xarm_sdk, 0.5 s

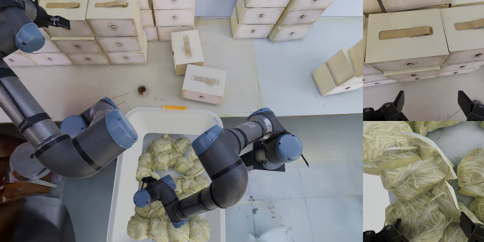R -264 142 -166, 0 0 -100, -5 -100 0, 88. L 375 529 411, 47 -1 -88, -2 -100 0, 87. Camera -200 -15 1087, 31 2 -95, 9 -100 1
right.set_servo_cartesian([-263.5, 141.6, -166.4, 179.7, -0.1, -3.0])
right.set_gripper_position(850)
left.set_servo_cartesian([374.8, 529.1, 411.2, 179.8, -27.9, -1.4])
left.set_gripper_position(848)

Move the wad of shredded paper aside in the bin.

right.set_servo_cartesian([-264.3, 142.1, -194.0, 179.8, -0.1, -2.9])
left.set_servo_cartesian([374.8, 529.1, 411.3, 179.8, -27.9, -1.4])
